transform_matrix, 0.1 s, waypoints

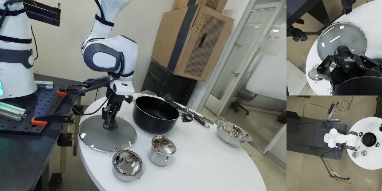R 344 0 51, 0 0 -100, 51 86 0, 46. Camera 278 -511 411, 30 88 -37, 94 -20 28
matrix: -0.859 0.512 0.002 0.344 0.512 0.859 0.001 0.000 -0.001 0.002 -1.000 0.051; gripper: 0.046

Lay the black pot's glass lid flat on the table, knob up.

matrix: -0.860 0.510 0.005 0.340 0.510 0.860 0.005 0.000 -0.002 0.007 -1.000 0.050; gripper: 0.007
